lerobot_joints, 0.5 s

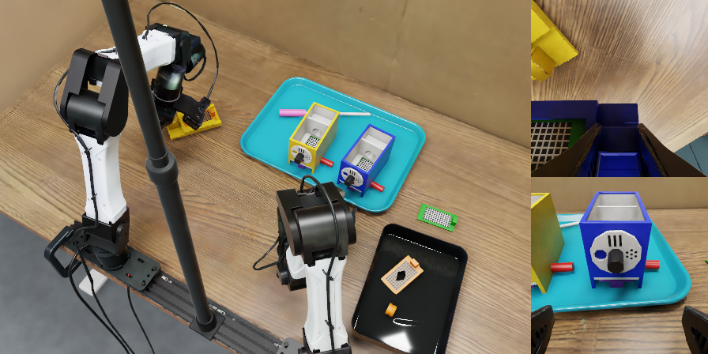R joints 43 115 21 69 45 18, 344 -99 65, 96 -8 -27, -8 -100 0, 89. L joints 8 108 83 -75 -18 72, 298 345 118, -21 27 -94, -91 -40 9, 26. Camera -259 -285 1067, 48 29 -83, 51 -86 -1
{"right_j1.pos": 42.7, "right_j2.pos": 114.8, "right_j3.pos": 20.9, "right_j4.pos": 69.0, "right_j5.pos": 45.2, "right_j6.pos": 17.7, "right_grip.pos": 100, "left_j1.pos": 8.3, "left_j2.pos": 107.9, "left_j3.pos": 82.6, "left_j4.pos": -75.4, "left_j5.pos": -17.7, "left_j6.pos": 72.1, "left_grip.pos": 29}

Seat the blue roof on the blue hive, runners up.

{"right_j1.pos": 42.7, "right_j2.pos": 114.8, "right_j3.pos": 20.8, "right_j4.pos": 68.9, "right_j5.pos": 45.7, "right_j6.pos": 17.8, "right_grip.pos": 100, "left_j1.pos": 1.1, "left_j2.pos": 108.2, "left_j3.pos": 91.9, "left_j4.pos": -79.6, "left_j5.pos": -0.5, "left_j6.pos": 72.9, "left_grip.pos": 0}
